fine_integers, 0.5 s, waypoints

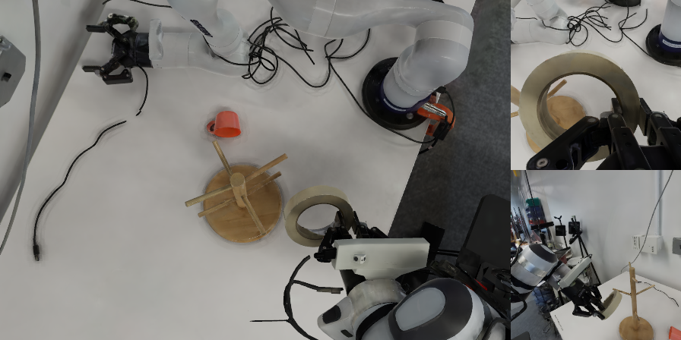R 464 -110 252, 40 -61 -69, -90 -41 -16, 21. Camera 573 24 1252, 6 -15 -99, -92 -40 0
46405,-11022,25210,21682,-15040,10524,2064

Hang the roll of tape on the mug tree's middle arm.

49175,-7362,29124,21045,-10521,14631,1
